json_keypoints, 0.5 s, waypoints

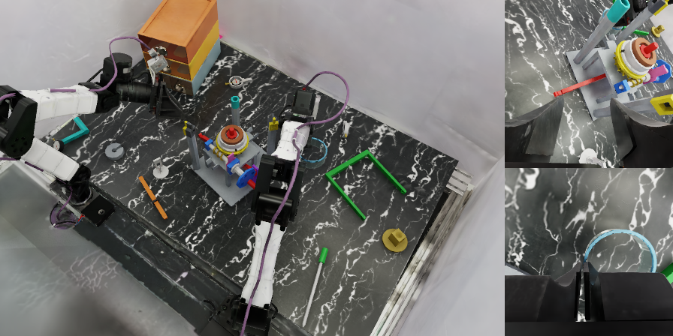R 513 -95 50, 52 19 -83, 35 -94 1, 4. L 336 204 162, 67 -68 -31, -50 -72 49, 61. Camera -167 -423 1105, 42 31 -85, 60 -80 1
{"right": {"points": [450.3, -118.2, 149.8, 508.3, -83.8, 49.8, 516.9, -106.4, 50.0]}, "left": {"points": [255.7, 285.2, 199.6, 315.4, 175.1, 181.5, 355.7, 232.8, 142.3]}}

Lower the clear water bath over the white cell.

{"right": {"points": [451.6, -118.1, 168.7, 513.4, -83.9, 71.2, 520.6, -102.5, 71.3]}, "left": {"points": [254.7, 285.3, 199.3, 314.4, 175.6, 179.3, 353.3, 233.0, 139.8]}}
